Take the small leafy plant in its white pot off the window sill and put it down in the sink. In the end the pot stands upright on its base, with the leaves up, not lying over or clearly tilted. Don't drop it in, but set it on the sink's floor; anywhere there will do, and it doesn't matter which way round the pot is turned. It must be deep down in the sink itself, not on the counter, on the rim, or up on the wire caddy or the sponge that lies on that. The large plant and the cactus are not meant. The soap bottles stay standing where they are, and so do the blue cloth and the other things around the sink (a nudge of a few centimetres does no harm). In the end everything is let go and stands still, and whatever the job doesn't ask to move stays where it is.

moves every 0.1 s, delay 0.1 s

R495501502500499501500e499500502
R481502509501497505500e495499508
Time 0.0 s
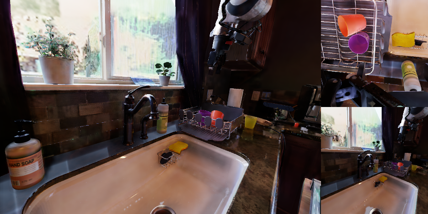C512 R566490415498598521432514428089e637423304

R460505520502495511500e488498517
R438507533504493518500e481498528
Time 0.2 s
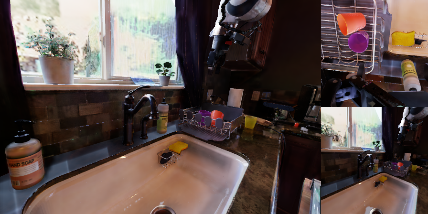C512 R562490417494597522433512427089e637423305

R424509545505492522500e473498538
R418508557507493525500e466500547
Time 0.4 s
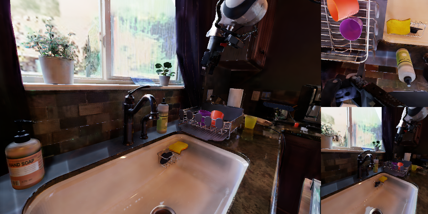C512 R552491421482595524435507424089e634422309

R420507567510495525500e461503552
R427505574512498524500e459506553
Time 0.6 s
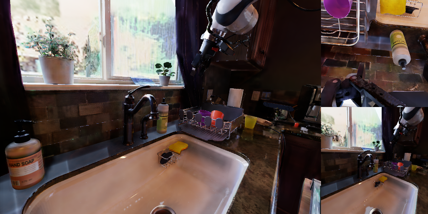C512 R540493429468590528437501423089e629423315

R439505576514502521500e458510551
R452505573514504518500e460512547
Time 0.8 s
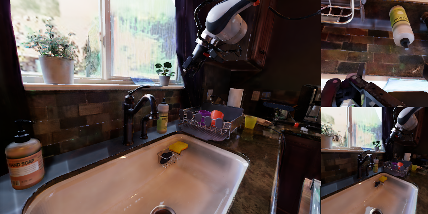C512 R532494437460586532437499423089e625423320

R465505566513506515500e465513540
R476503554511506511500e471512532
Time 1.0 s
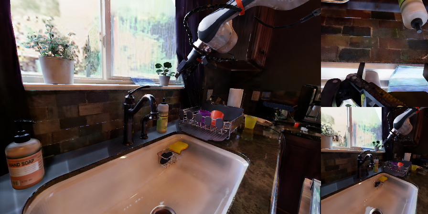C512 R525497450452577541434499425089e619425328

R484500538509504507500e479509522
R490496523506502504500e488506512
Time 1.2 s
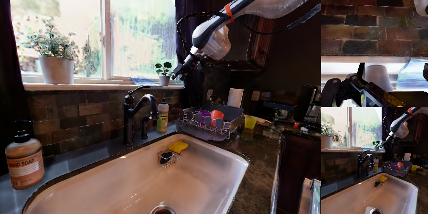C512 R523499457450573546432500427089e615427332

R493492512503501503500
R496490507
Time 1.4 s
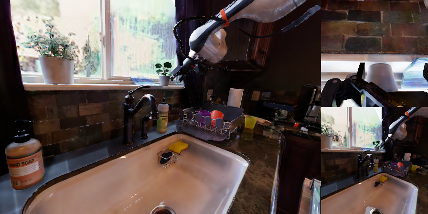C512 R522499458450572548431500428089e614427333

R497490505
R497492505
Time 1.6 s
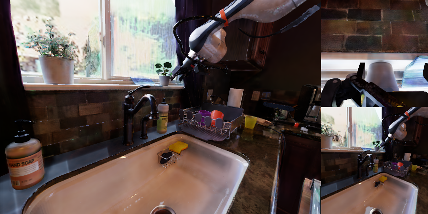C512 R522498459450572548431500428089e614427333

R498494504
R498495504
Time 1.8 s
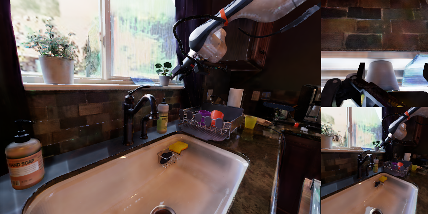C512 R521498459449572548431500428089e614427333

R498497503
R499499502
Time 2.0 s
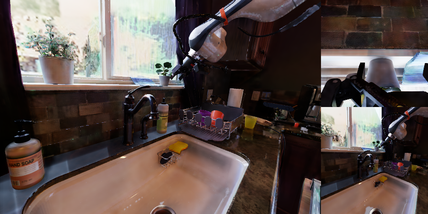C512 R521497459449571548431499428089e614427333

hold
R499502501
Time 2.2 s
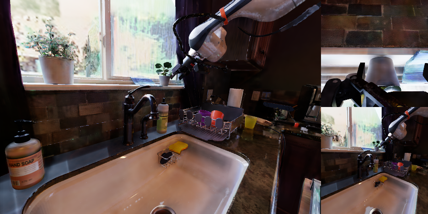C512 R521496459449571549431500428089e614427333

hold
hold
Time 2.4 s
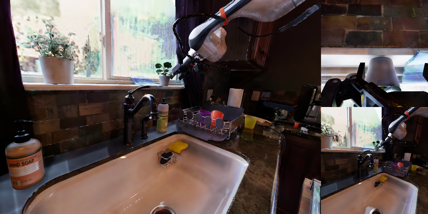C512 R521497460449571548431500428089e613427333

hold
hold
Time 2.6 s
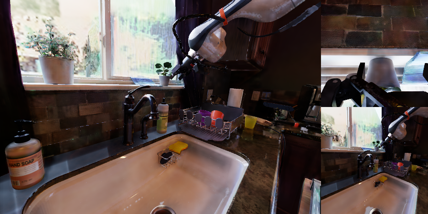C512 R521497460449571548431500428089e613427334

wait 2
R494502510
R487505520
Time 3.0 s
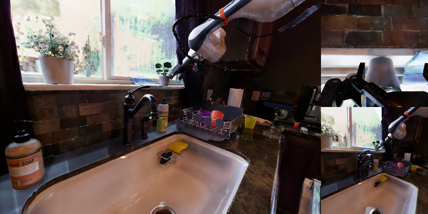C512 R521497460449571549431500428089e613428334

R479509532500501500500
R475511537
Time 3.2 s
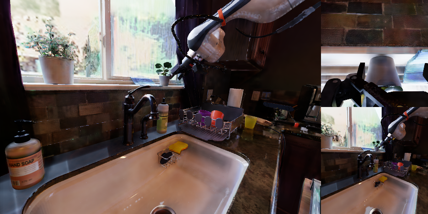C512 R519497463449570549431500428089e611429336

R478511532
R479508528
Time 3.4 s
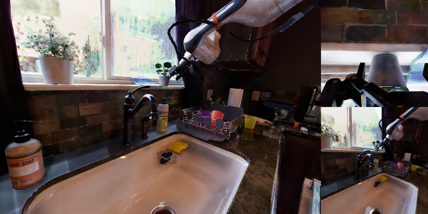C512 R515499468449570550431501428089e607432340

R481504522
R483501518
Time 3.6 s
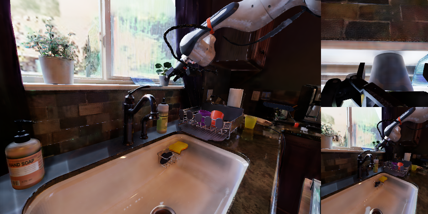C512 R512500472449570550431502428089e604434344

R485500515
R491500510497501500500
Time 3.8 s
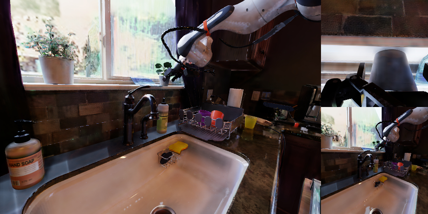C512 R510500474449569550431502428089e602436346

R493500508497502500500
R494500507497502499500
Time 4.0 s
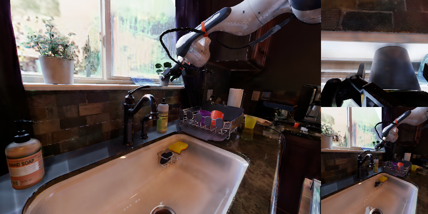C512 R509500475448569550431502428089e601437347

R494500506497502499500
R494501506497501499500
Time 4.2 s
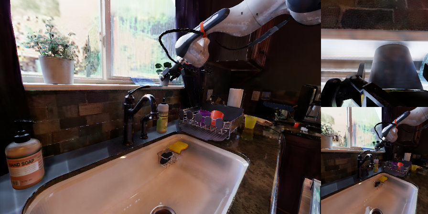C512 R507500476448569550431501428089e600438348

R494502507497501499500
R495502507497501499500
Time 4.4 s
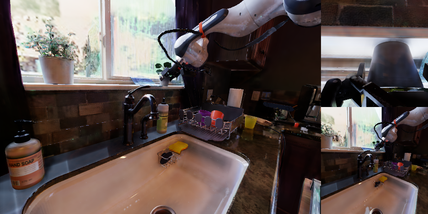C512 R506500477448569550431501428089e600438348

R498502506497502499500
R500501504497502499500
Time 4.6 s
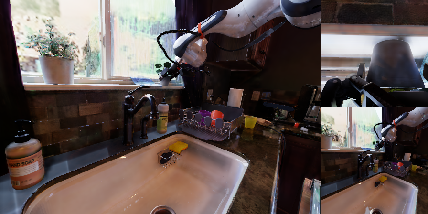C512 R505500478448569550431501428089e599439349

R502501502497502498500
R503501500497501498500
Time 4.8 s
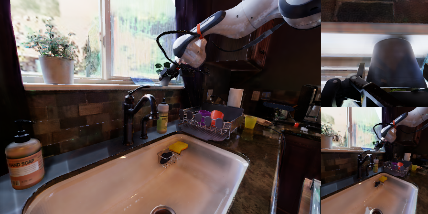C512 R505500479448569550431501428089e598440350

R503501500497501498500
R503501500497501498500
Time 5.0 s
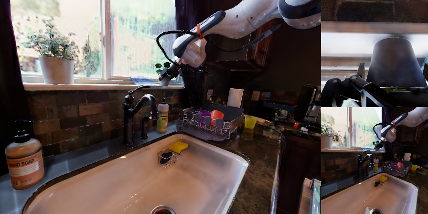C512 R504500479448569550431500428089e598440350

R503501500
R503501500
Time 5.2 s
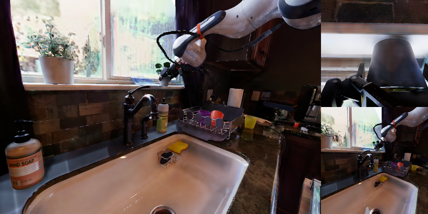C512 R505500479449571549431500428089e598440350

R502501500
hold
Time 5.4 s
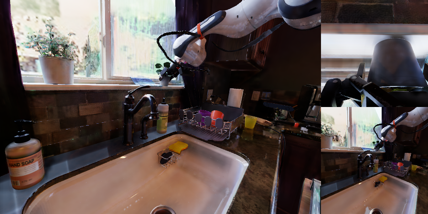C512 R505500479450571549430500428089e598440350

hold
hold
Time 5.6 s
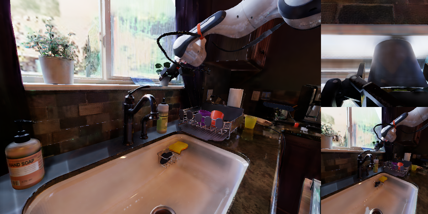C512 R505500479450571549430500428089e598440350

hold
hold
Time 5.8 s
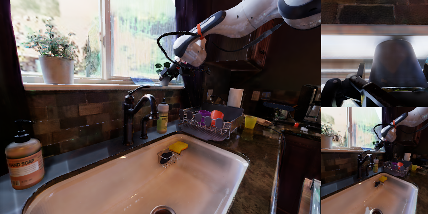C512 R505500479450571549430500428089e598440350

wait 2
R499500499500500500460
R499500499500500500460
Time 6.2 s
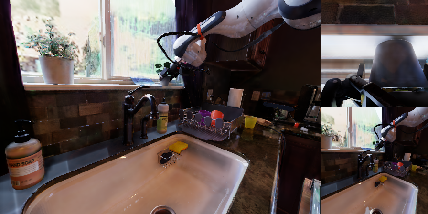C512 R505500479450571549430500428088e599440350

R499500500500500500460
R500501500500500500460
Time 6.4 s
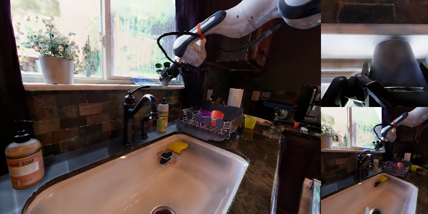C512 R505500479450571549430500428079e598440350

R500500500500500501460
R500500500501500500460
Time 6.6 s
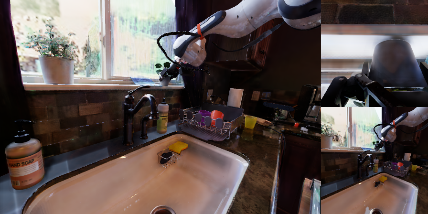C512 R505500479450571549430500428079e599440350

hold
hold
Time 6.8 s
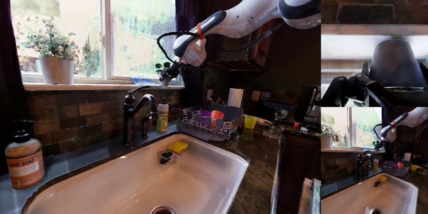C512 R505500479450571549430500428079e599440350

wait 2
R505491492501497500490
R510482484501495500490
R517479471501489500490
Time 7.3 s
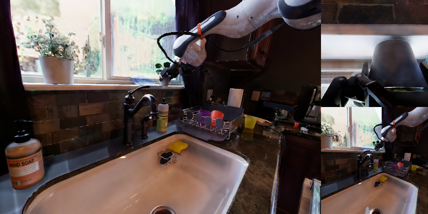C512 R505500479449571549431500428079e599439350

R524477458500484501490
R527480451499482501490
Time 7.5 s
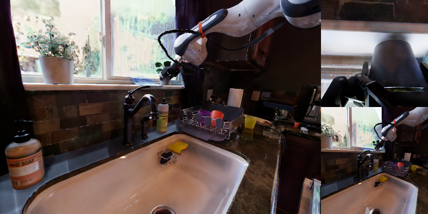C512 R506498477448571548434502425079e601438349

R528486444498481501490
R526493440498481500490
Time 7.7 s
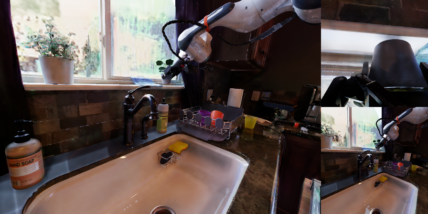C512 R509496472444571543440501420079e605435346

R522498439498482501490
R518504438499483501490
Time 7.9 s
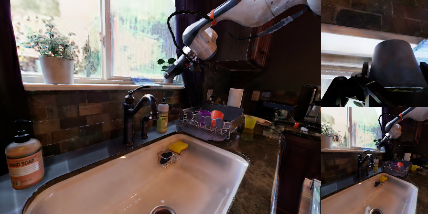C512 R513495464440571536450501414079e609431341

R516508438499485501490
R514510439499486501490
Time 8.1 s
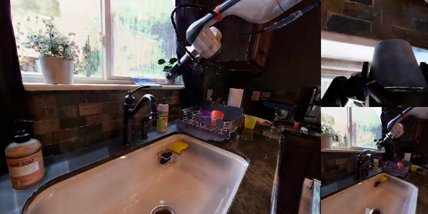C512 R514497457438571531456501410079e612429338

R512511439499487501490
R511511440499487502490
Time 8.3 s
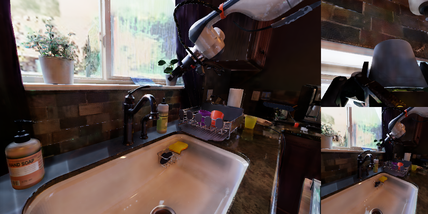C512 R515500450436572527462501408079e614428334

R511511441499488502490
R510512442499489503490
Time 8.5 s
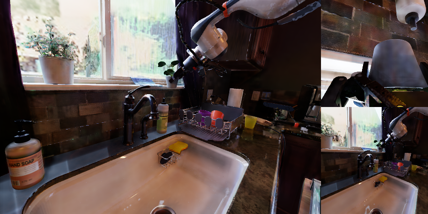C512 R516503443435572523467501406079e616426331

R509513442500489503490
R508513443500490503490
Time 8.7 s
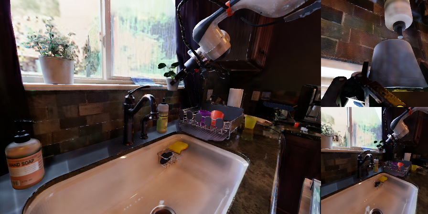C512 R516506437434572520472501404079e617425329

R506513443500490503490
R505513443500491503490
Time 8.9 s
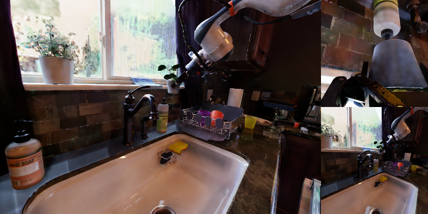C512 R517509430433572517476501403079e619425326

R505513444500491503490
R505514445500491503490
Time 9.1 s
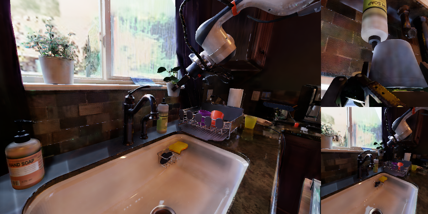C512 R517513423433573513481500402079e620424324

R506516447500492503490
R506516449500493503490
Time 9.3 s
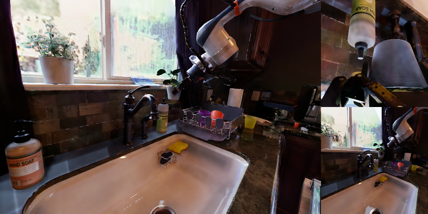C512 R517517416432573510485500401079e621424322

R506518451500493503490
R505519452501494503490
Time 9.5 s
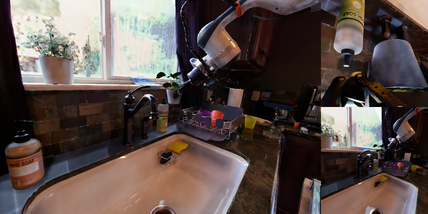C512 R517521410432573507489499401079e621423320

R505520455501494503490
R505522457502495503490
